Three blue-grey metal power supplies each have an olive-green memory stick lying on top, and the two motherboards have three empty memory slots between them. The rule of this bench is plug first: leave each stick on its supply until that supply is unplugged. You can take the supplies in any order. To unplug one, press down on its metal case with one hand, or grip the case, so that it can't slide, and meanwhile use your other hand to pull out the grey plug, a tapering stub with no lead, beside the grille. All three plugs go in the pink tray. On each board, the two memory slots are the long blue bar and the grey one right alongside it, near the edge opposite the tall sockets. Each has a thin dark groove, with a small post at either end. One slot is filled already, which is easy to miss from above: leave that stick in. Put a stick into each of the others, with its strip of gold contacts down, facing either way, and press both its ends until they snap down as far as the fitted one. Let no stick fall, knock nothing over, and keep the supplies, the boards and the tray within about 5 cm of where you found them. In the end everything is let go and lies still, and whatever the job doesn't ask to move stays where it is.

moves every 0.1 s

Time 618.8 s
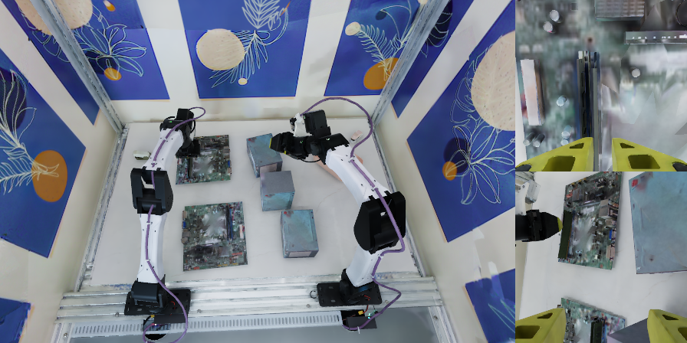C559 R514697392434564539573567515046 L432739412497597525600500509008

hold
hold
L498500501
L497500501500499500500
L497500501
L497500500
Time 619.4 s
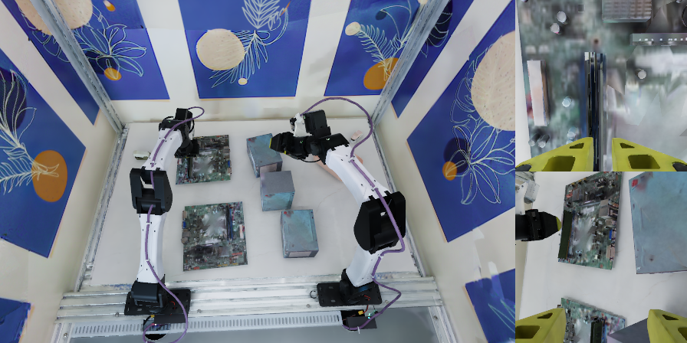C559 R514697392434564539573567515046 L431739413497597525600500510008

hold
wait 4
L501503500
L501506499
L501506499
L500509499498500500500
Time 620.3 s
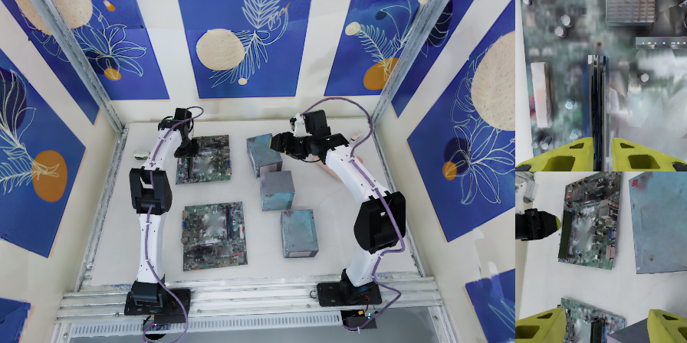C559 R514697392434564539573567515046 L430739413497597526599500510008

L500513497497500500500
L500513496497500500500
L500515496496500500500
L500518496496500500500
L500518496496500500500
L500518496496500500500
L500518496496500500500
L500518496496500500500
L500517496496500500500
L500517496496500500500
L500517496496500500500
L500515496496500500500
L500510497
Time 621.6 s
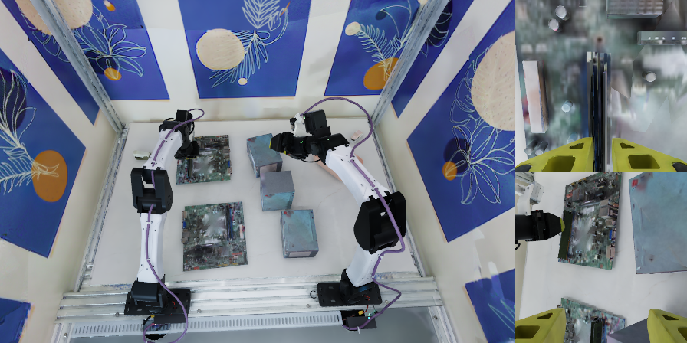C559 R514697392434564539573567515046 L430742413497597524599501510008

L500504498
L500504498
L500504498
L500504498
L500504498
L500504498
L500504498
L500503498
L500503498
L500503498
L500503498
L501504498
L501504498
L502504499
L502505498
L502504498
L502505498
L502505498
L502505498
L502505498
L502504498
L502505498
L502504498
L502504498
L503504498
L502504498
L502504498
L502505498
L503505498
L502505498
L502504498
L502505498
L502505498
L502505498
L502505498
L502505498
L502505498
L502505498
L502505498
L502505498
L503504498
L502505498
L502505498
L502505498
L503505498
L502505498
L502505498
L502505498
L502505498499501500495
L502505498499501500495
L504504498
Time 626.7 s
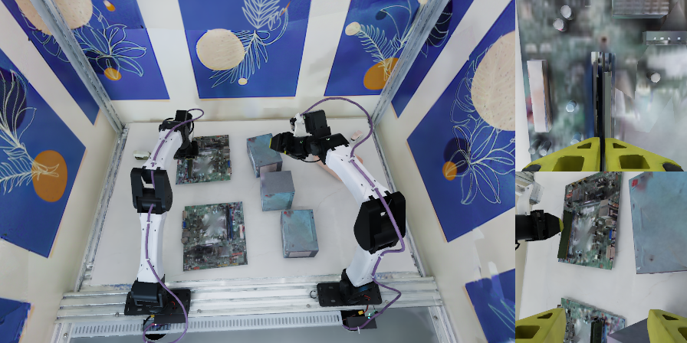C559 R514697392434564539573567515046 L430742412496597523599501511001

L504505498
L504504498
L504504498
L504504498
L504505498
L503504498
L502504498
L502504498
L502504498
L502504498
L502504498
L502504498
L502504498
L502504498
L502504498
L502504498
L502504498
L502504498
L503503498
L504501498
L505500499
L505498499500501500500
L504498499
L504498499
L504498499
L504498499
L504498499
L504498499
L504498499
L504498499
L504498499
L504498499
L504498499
L504498499
L504498499
L504497500
L503497502502501500500
L503497504
L503497506503501500500
L503497508504500500500
L503497510505500500500
L503497510505501500500
L503497510505500500500
L503497510505500500500
L503497510505500500500
L503497510505500500500
L503497510505500500500
L503497510505500500500
L503497510505500500500
L503497510505500500500
L503497510505500500500
L503497510505500500500
L503497510505500500500
L503497510505501500500
L503496509505501500500
L503494508505501500500
L504496508504501500500
L504497508504501500500
L504497508504501500500
L504497508504501500500
L504497508504501500500
L504497508504501500500
L504497508504501500500
L504497508504501500500
L504497508504501500500
L504497508504501500500
L504497508504501500500
L504497508504501500500
L504497508504501500500
L504497508504501500500
L504497508504501500500
L504495508504501500500
L504493508505501500500
L504491508505501500500
L504489508505501500500
L504488508506501500500
L504487508506501500500
L504490508505501500500
L504493508505501500500
L503496508504501500500
L503497508504501500500
L503497508504501500500
L504497508504501500500
L504497508504500500500
L503497508504500500500
L503497508504501500500
L503497508504501500500
L504497508504501500500
L503497508504501500500
L503497508504501500500
L503497508504500500500
L503497508504500500500
L503497508504501500500
L504497508504501500500
L504494507504501500500
L503491507505501500500
L503488507505501500500
L503485507506501500500
L503484507506500500500
L503484507506500500500
L503484507506501500500
L503484507506501500500
L503484507506501500500
L503484507506501500500
L503484507506500500500
L503484507506500500500
L503484507506501500500
L503484507506501500500
L503484507506501500500
L503484507506501500500
L503484507506500500500
L503484507506500500500
L503484507506501500500
L503480507506501500500
L503476507507501500500
L503472507508500500500
L503468507508500500500
L503468507508501500500
L503468507508501500500
L503468507508501500500
L503468507508500500500
L503468507508500500500
L503468507508501500500
L503468507508501500500
L503469507508500500500
L503469507508500500500
L503470507508501499500
L503472507508500499500
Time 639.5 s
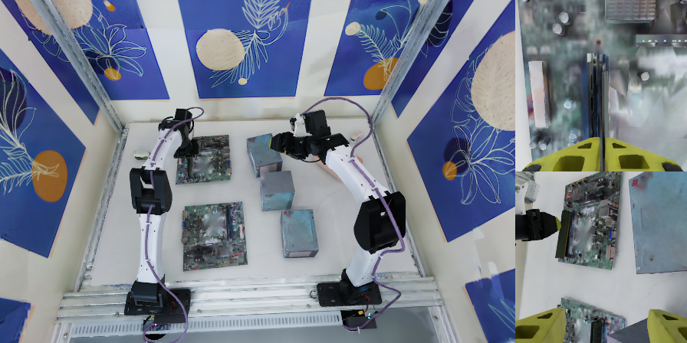C559 R514697392434564539573567515046 L431738413497596527600500510001

L502480506506500499500
L500493504
L498505501
L498508500
L498508500
L498508500
L499508500
L499508500
L500508500
L499508500
L500508500
L499507500499500502500
L500507500500500503500
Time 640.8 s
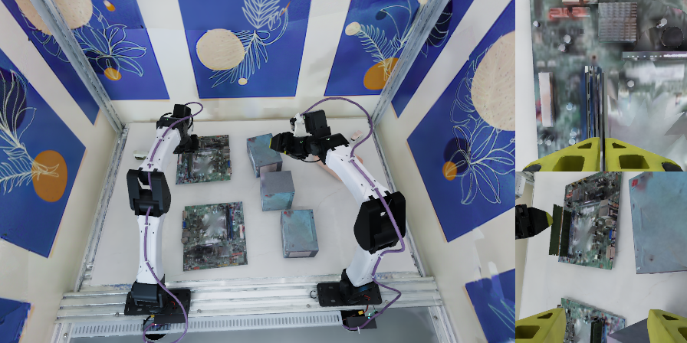C559 R514697392434564539573567515046 L432732415498595532600499509001

L499505500500500505500
L497503500501499506500
L497501500502499508500
L497501500502500508500
L497498499503500508500
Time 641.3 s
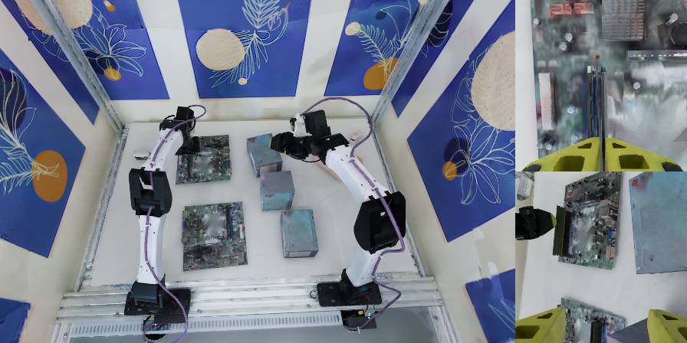C559 R514697392434564539573567515046 L431735414493595532599504509001

L497493501503500507500
L497491501503499505500
L497486502504500504500
L497486502504500503500
L498487501503500503500
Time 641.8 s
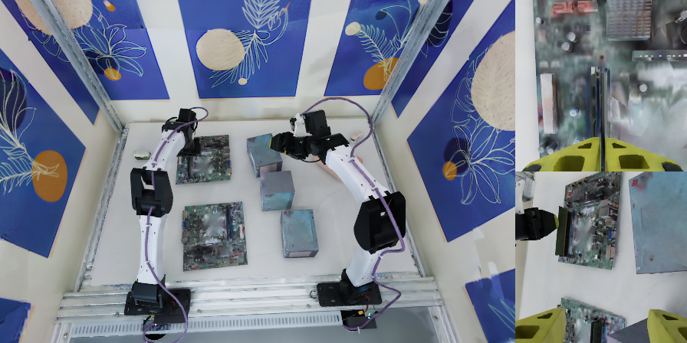C559 R514697392434564539573567515046 L431737414489594532599508510001

L499486501503500502500
L500486501503500501500
L500486501
L500486501
L500488501
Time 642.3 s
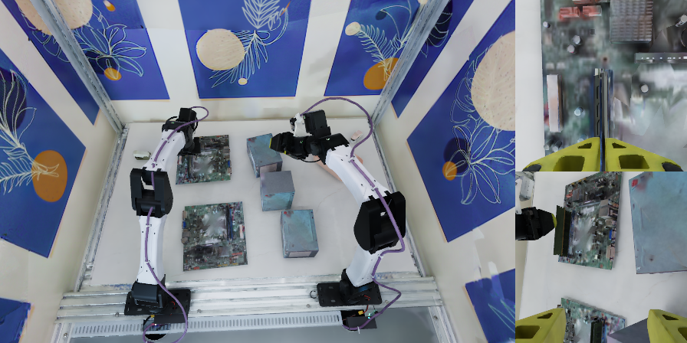C559 R514697392434564539573567515046 L431735415488593534599509510001

L500493500
hold
L500503499
L500504499
L500503499
L500503500
L500503500
L500502500
L500502500
L500502500
L500502500
L501505500499500499500
L502508499498501499500
L502508499
L502511499
L502514499497500499500
L502514499497500499500
L502516498496500499500
L502519498496501499500
L502519498496501499500
L502519498496501499500
L502519498496500499500
L501519498496500499500
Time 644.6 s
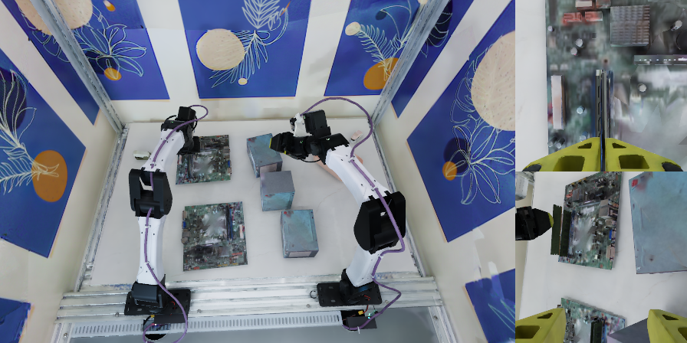C559 R514697392434564539573567515046 L431733415488593535599509510001

L502518498496500499500
L501517498496500500500
L501512499
L500504500
L500497500
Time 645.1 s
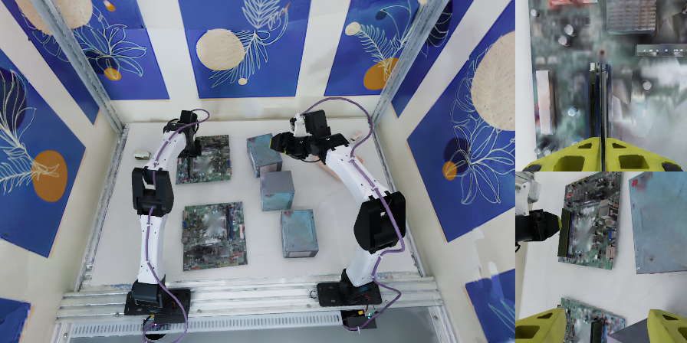C559 R514697392434564539573567515046 L431739414488594531599509510001

L501494501
L500494501
L500494501
L500494501
L500494501
L500495500
L500497499
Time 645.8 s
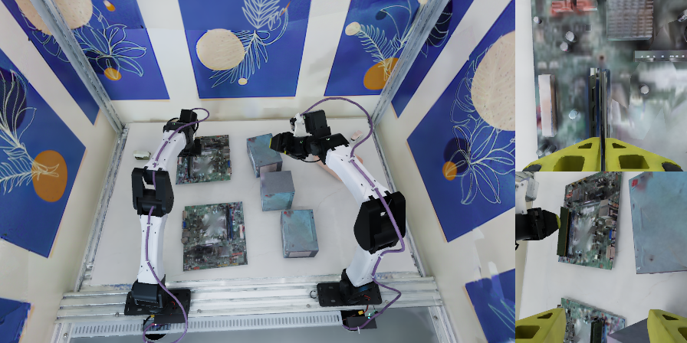C559 R514697392434564539573567515046 L431738415488594532599509510001

L500499498
L500499498
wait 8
L500501500
L499504499499500500500
L499506499
L499508499
L499511498498500500500
L499511498
L499511498
L499511498
L499511498
L499511498
L499510498
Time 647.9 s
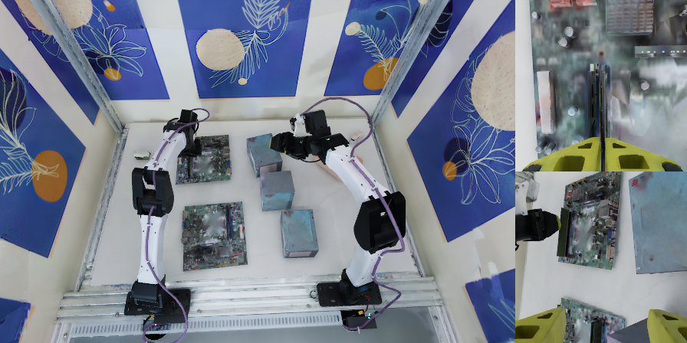C559 R514697392434564539573567515046 L431738414488594531599509510001

L500510499
L500508500
L500507500
L500504500
L499503500
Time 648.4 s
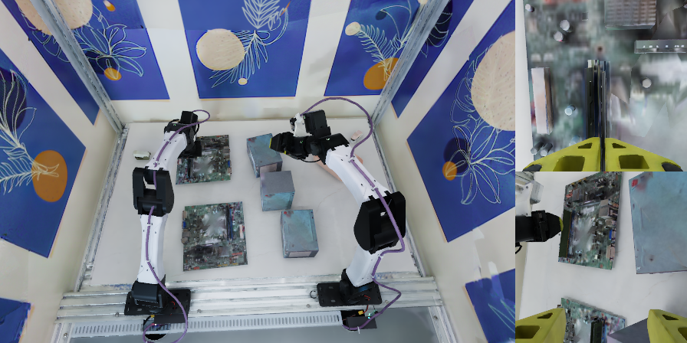C559 R514697392434564539573567515046 L431740413488595529599509509001

L499502501
L500502501
L500502501
L500502501
hold
hold
hold
L500499502
L500497503501500500500
L500497502
L501498502
L501500502
L500501502
L500501502
L500501501
L500501501
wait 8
L500499503
L500498504502500500500
L500498504
L500499504
L500500504
L500501503
L500501503
L500501503
L500501503
L500500503
L500500503
L500500503
L500500503
L500500503
L500500503
L500500503
L500500503
L500500503
L500500503
L500499505
L500497508503500500500
L501496510504500500500
L501495512506500499500
L501495512506500499500
L501495512505500499500
L502498507503500500500
L501500502500500500500
hold
L500500502
L500500502
hold
L500500502
hold
hold
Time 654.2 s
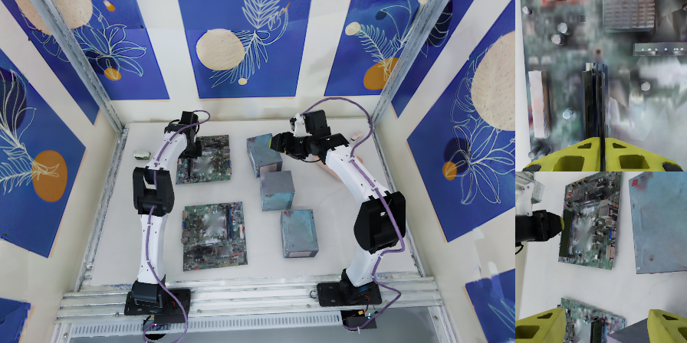C559 R514697392434564539573567515046 L431741414489595530599509509001

hold
hold
hold
hold
L500500501500500500512
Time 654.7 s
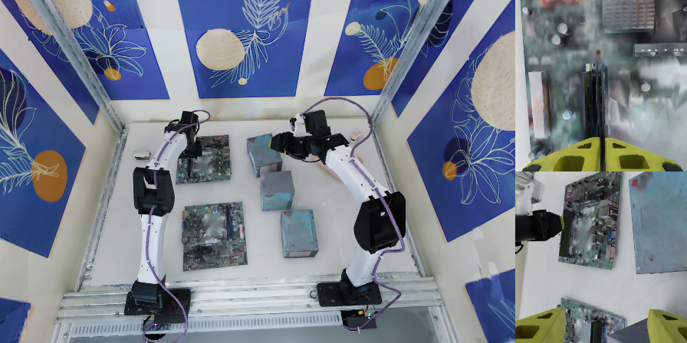C559 R514697392434564539573567515046 L431741414489595530599509509002

L500500501500500500512
L500497500501500500508
L499489499
L499483499502500500500
L499478499503500500500
L499474500504500500500
L499469500505500500500
L499469500505500500500
L499470500505500500500
L499470500505500500500
L499470500505500500500
L499470500505500500500
L499470500505500500500
L499470500505500500500
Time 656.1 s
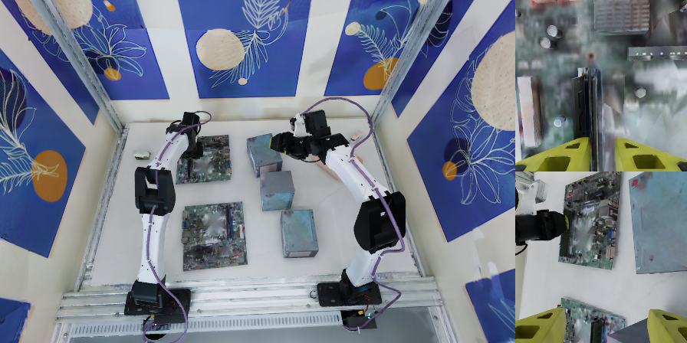C559 R514697392434564539573567515046 L432742415489595530599509509012

L499471500505500500500
L499476500504500500500
L499485499
L499498498
L498506497
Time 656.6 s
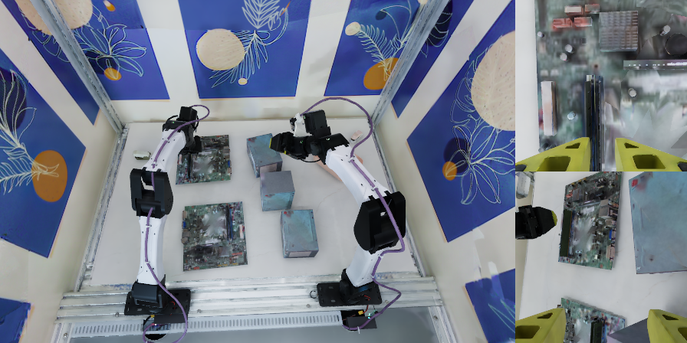C559 R514697392434564539573567515046 L432734416490593536599508509012

L499507497
L499507497
L499507497
L499507497
L499507497
L499507498
L500506499
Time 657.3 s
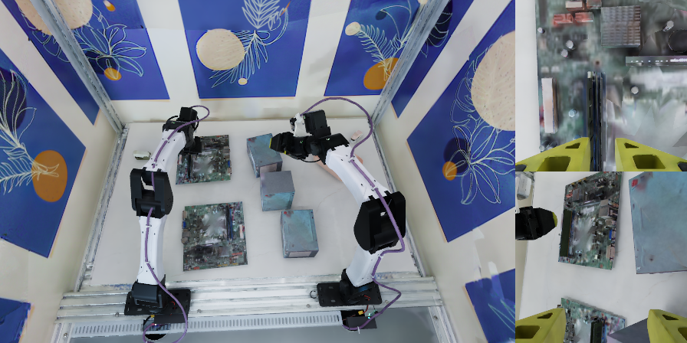C559 R514697392434564539573567515046 L432734415489593535599508509012

L500505500
L500505500
L500504500
L500504501
L500502496496512503489
L500500491494525507489
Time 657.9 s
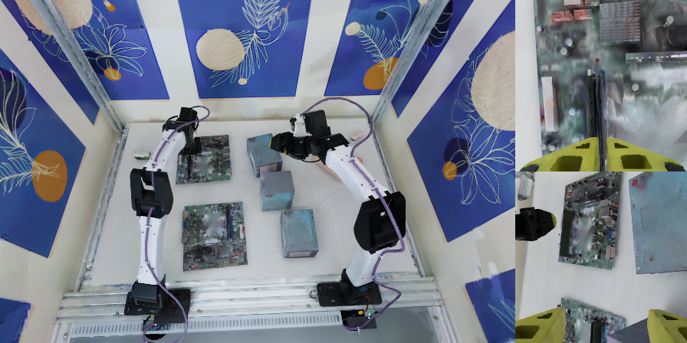C559 R514697392434564539573567515046 L432734415489593534599509507002

L501500484489544512500
L502498479486559514500
L503499473484570514500
L503498471483576513500
L502497470484576510500
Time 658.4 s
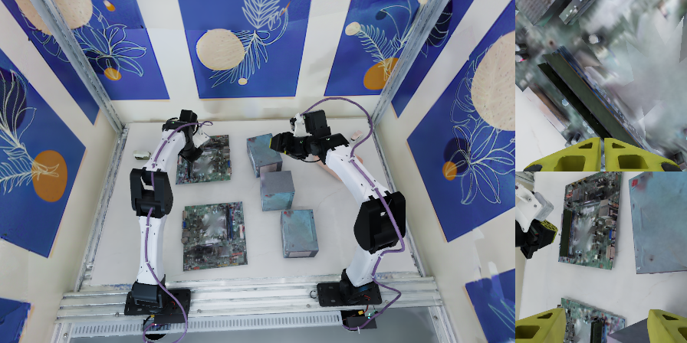C559 R514697392434564539573567515046 L432736408491597524579522443000

L502496470484574507500
L502494473486563504500
L503492476489553501500
L504491484493535498500
L503490490496521497500
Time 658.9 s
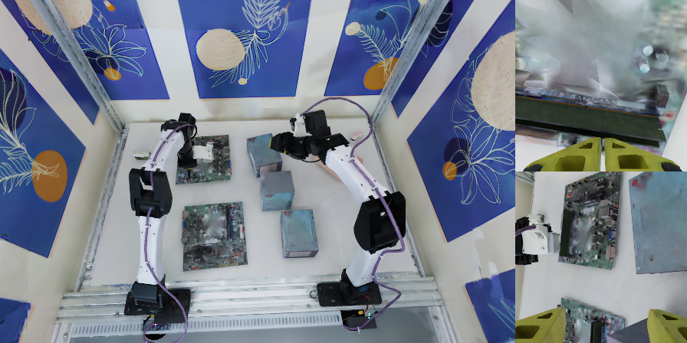C559 R514697392434564539573567515046 L432738400495599511516511402000

L503489493498511496500
L502489495499505496500
L502489496500503496500
L502489497500501496500
L502489497500501496500
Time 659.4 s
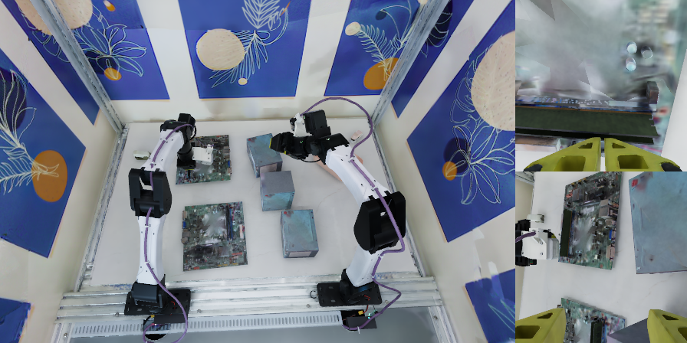C559 R514697392434564539573567515046 L433738399497600509509509401000

L502489498501500497500
L502489500
L501489502
L501491502
L500494502
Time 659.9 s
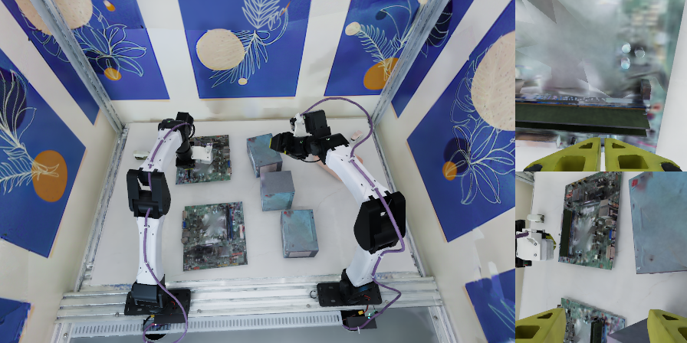C559 R514697392434564539573567515046 L433736398500600509509509401000

L500498501
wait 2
L499505499498499500500
L499510497497499501500
L499512497496499501500
L499515498496500501500
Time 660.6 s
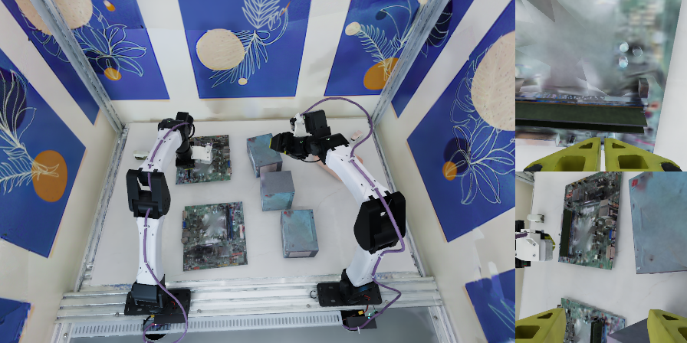C559 R514697392434564539573567515046 L433735398500600509509509401000

L499518497495500501500
L499521498495500501500
L499525497494499501500
L499528497494499501500
L496543489489499502500
L494558481483499503500
L490586463474499505500
L486610446465499506500
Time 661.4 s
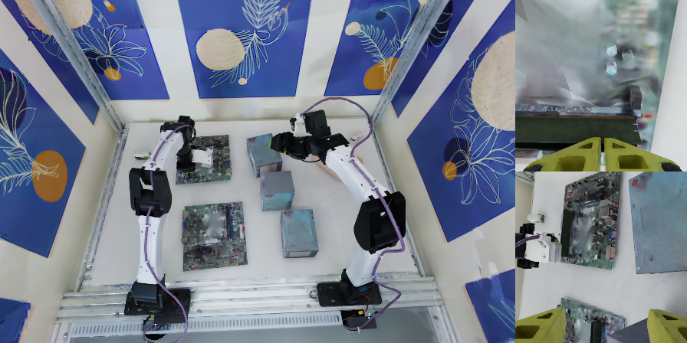C559 R514697392434564539573567515046 L432741396499600503509503400000

L484612434462499507500
L483625421456499508500
L482630416454499508500
L481631410452499508500
L481630410452499508500
L481630411453499508500
